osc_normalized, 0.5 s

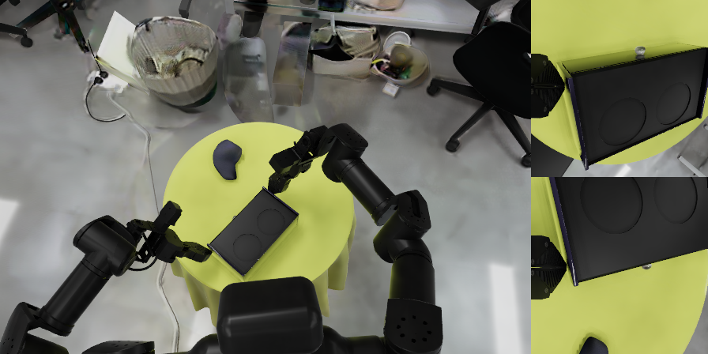R 537 -64 62, -15 44 -88, 86 50 11, 0. L 352 150 60, 1 -60 -80, -82 -46 34, 0. Camera -34 -4 1240, 46 -3 -89, -10 -99 -2

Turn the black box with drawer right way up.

[0.001, -0.002, -0.001, -0.003, -0.003, 0.003, 1.00, 0.006, 0.002, 0.000, -0.001, -0.010, -0.002, 1.00]
